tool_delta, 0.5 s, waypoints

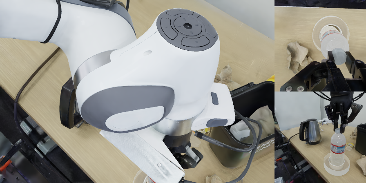R 54 595 264, -1 100 -2, -73 1 68, 27. Camera 792, 0 82 58, 100 0 0

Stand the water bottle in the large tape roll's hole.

R502504504499498499473
